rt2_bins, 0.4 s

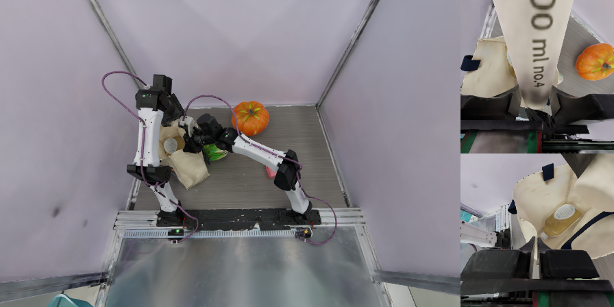R 260 234 259, 10 91 -39, 96 -19 -20, 7. L 376 277 320, 53 14 -84, 47 -87 15, 59. Camera -170 16 951, 50 2 -87, -1 -100 -3

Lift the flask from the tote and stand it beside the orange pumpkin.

0 128 128 128 128 128 128 255 128 128 127 129 127 129 114
